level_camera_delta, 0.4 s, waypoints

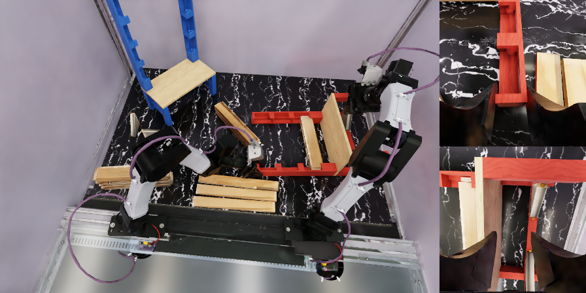R 485 727 582, -8 82 57, 100 5 7, 47. L 145 868 407, 95 31 -3, -3 -1 -100, 35. Camera 899, -1 86 51, 100 1 0

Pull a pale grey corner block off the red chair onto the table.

R539555515513507496499 L500500500500500500465
